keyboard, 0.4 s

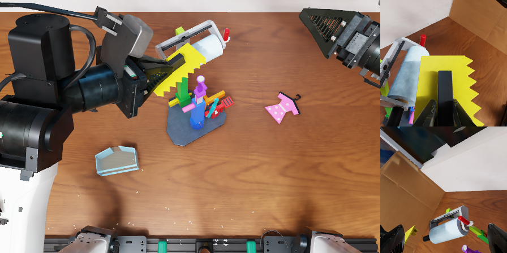R 190 405 319, -73 14 67, 55 69 47, 68. L -43 448 255, 77 42 48, 60 -24 -76, 12. Camera 909, 0 94 33, 100 0 0

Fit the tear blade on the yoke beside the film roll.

R> a27 f10 w15 i3 q7 l6 x1 L> d15 f11 w48 i5 e3 j6 x12
